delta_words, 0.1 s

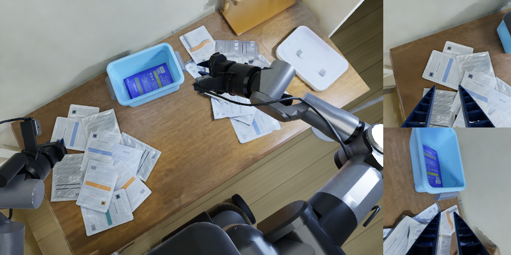R 31 815 372, -62 64 46, -16 -67 72, 21. L -432 850 134, -12 82 56, 98 0 20, 39. Camera 1009, 0 98 21, 100 0 0

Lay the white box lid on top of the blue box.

R right 66 down 28 near 14 tipaway 3 cw 4 tipleft 3 open 1 L right 0 tipaway 0 open 1
